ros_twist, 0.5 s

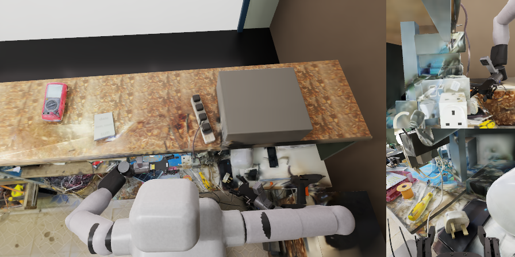R 217 -268 49, 69 66 -30, 65 -75 -15, 70. L 320 24 105, 3 -100 5, -100 -3 -1, 62. Camera -4 -44 1218, 42 -2 -91, -7 -100 0

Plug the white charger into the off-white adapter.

right_twist: {linear: {x: 0.022, y: 0.020, z: -0.026}, angular: {x: 0.00, y: 0.00, z: 0.00}}
right_gripper: {position: 0.070}
left_twist: {linear: {x: 0.000, y: 0.000, z: 0.000}, angular: {x: 0.00, y: 0.00, z: 0.00}}
left_gripper: {position: 0.062}
